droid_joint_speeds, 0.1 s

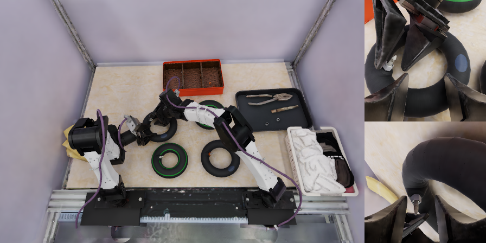R joints 48 139 107 -15 -9 81, 371 192 43, 32 61 -73, -39 -61 -68, 39. L joints 6 111 14 84 61 11, 308 196 53, 57 -82 -12, -82 -57 3, 50. Camera -160 10 979, 48 4 -88, 1 -100 -4

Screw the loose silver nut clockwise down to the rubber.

[0.05, 0.09, 0.37, -0.22, 0.09, -1.40, 0.54, 0.04, 0.09, 0.00, 0.14, 0.05, -0.07, 0.41]
